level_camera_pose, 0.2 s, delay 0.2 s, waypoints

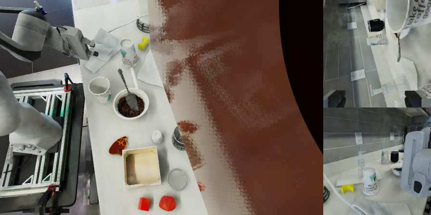R -282 661 607, 96 18 -22, -12 96 23, 68. Camera 844, 0 89 45, 100 0 0
R429665402596518478488596523068

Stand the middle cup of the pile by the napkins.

R439670419598518496497539592068
